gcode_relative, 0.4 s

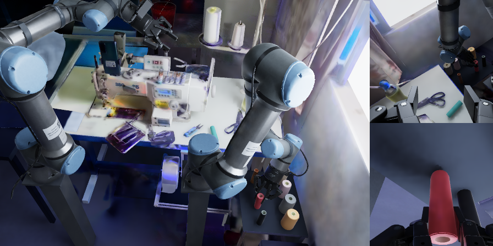R -36 -602 81, -41 33 -85, -64 -77 0, 30. L 313 -188 635, -26 -84 -48, -83 45 -34, 55. Camera -722 -267 1242, 70 1 -71, 4 -100 2

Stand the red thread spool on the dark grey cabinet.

T1 G91 G1 X0.0 Y0.0 Z0.0 A0.0 B0.0 C0.0 S44.9
T2 G91 G1 X0.0 Y0.0 Z0.0 A0.0 B0.0 C0.0 S54.3
